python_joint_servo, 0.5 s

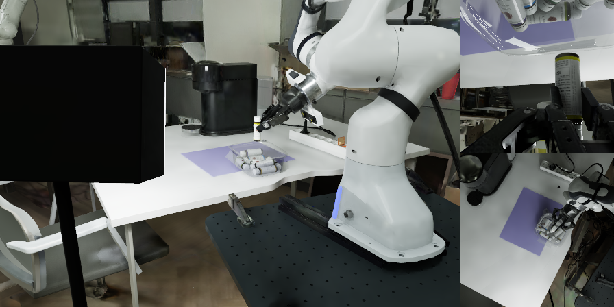R joints -23 20 5 -132 63 118 -148, 490 26 142, 13 80 -58, -99 16 0, 23. Camera -562 512 444, 89 -33 -32, -35 -94 0
arm.servo_j([-0.399, 0.354, 0.080, -2.301, 1.096, 2.052, -2.589])
arm.gripper.move(0.023)

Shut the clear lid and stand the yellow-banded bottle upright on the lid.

arm.servo_j([-0.416, 0.379, 0.091, -2.278, 1.094, 2.054, -2.593])
arm.gripper.move(0.000)
